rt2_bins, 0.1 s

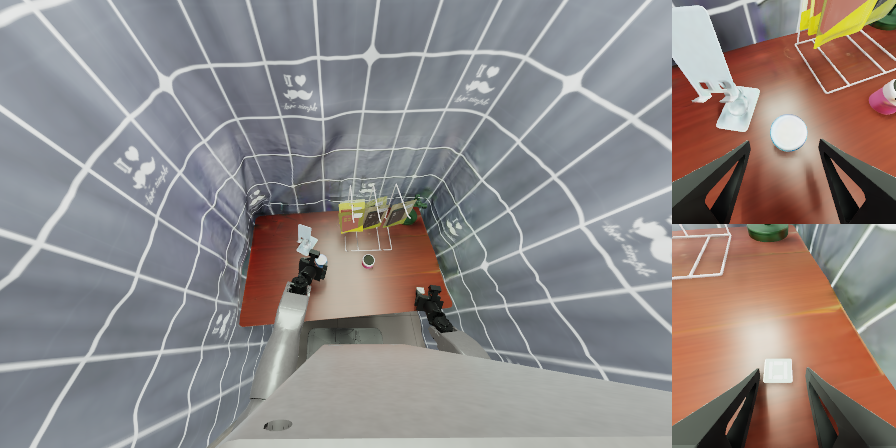R 324 -361 23, 75 -11 -65, -14 -99 0, 54. L 454 149 96, 70 -25 -67, -34 -94 -1, 82. Base. Camera 161 58 973, 50 0 -87, -1 -100 0

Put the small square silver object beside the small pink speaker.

0 127 129 125 128 128 128 103 123 137 135 128 130 130 21 128 128 128
